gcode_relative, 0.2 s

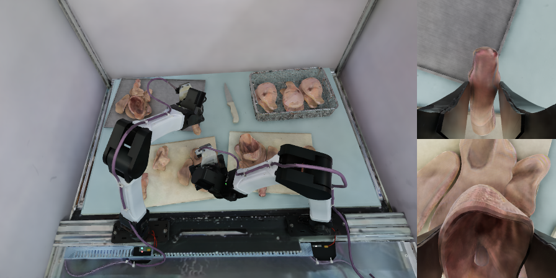R 210 68 27, 76 31 -57, 36 -93 -2, 76. L 438 116 79, 71 9 -70, 23 -97 12, 31. Camera -200 16 931, 53 4 -85, -2 -100 -6

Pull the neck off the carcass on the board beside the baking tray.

T1 G91 G1 X-1.7 Y0.7 Z-0.2 A-0.1 B0.4 C0.4 S53.7
T2 G91 G1 X-0.1 Y-0.2 Z-0.6 A0.1 B0.1 C-0.2 S10.9
